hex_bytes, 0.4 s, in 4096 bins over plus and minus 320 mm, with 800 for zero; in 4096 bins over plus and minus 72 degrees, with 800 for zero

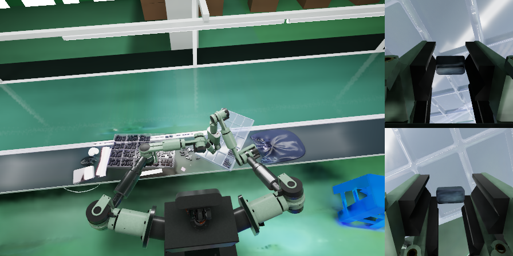R 122 1259 696, 7 100 0, 65 -4 -76, 37. L 101 1271 678, 27 94 23, -64 0 77, 25. Camera 1361, -2 83 56, 100 3 0

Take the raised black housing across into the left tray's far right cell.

8A47FF785801801800808800800800800800800B90
